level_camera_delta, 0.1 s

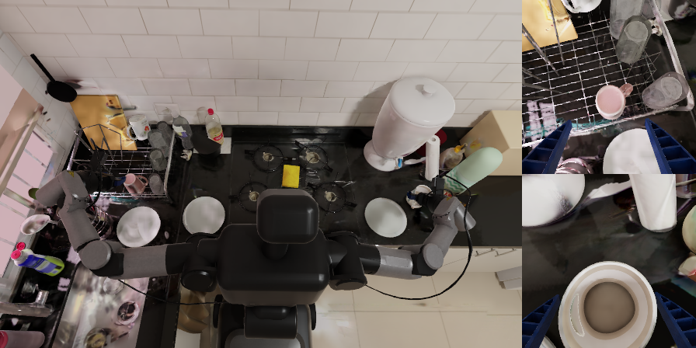R 763 1204 550, 11 77 63, 98 0 -18, 102. L -577 1037 546, 13 81 57, 98 0 -22, 80. Camera 1271, 1 88 48, 100 -2 0

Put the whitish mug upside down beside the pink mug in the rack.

R499502503500500500500 L500500500500500500501
